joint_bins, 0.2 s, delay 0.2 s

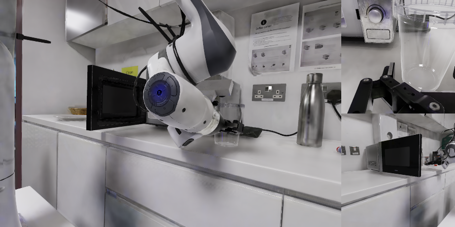R joints -10 1 -30 -148 125 125 26, 506 -261 52, 97 4 -25, 5 -100 0, 88. Camera -36 -454 120, 80 59 -4, 59 -80 4

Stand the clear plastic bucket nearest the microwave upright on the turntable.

130 132 130 133 132 130 129 254
